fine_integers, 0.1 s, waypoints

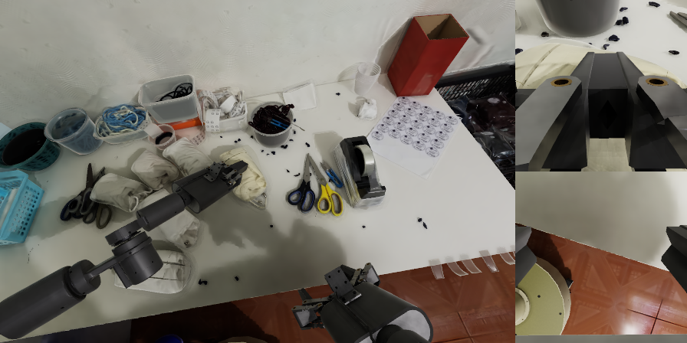R 448 -227 154, 32 20 -92, 52 -85 0, 76. L 738 -21 80, 72 -48 -51, -55 -83 0, 0. Camera 415 -149 651, 47 12 -87, 9 -99 -9
44767,-22702,15360,-28683,-8119,-5654,7630,73827,-2095,7992,23979,-7241,13656,0

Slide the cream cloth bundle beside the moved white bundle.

44754,-22688,15335,-28681,-8151,-5633,7722,73538,-2193,7899,23926,-7330,13625,0
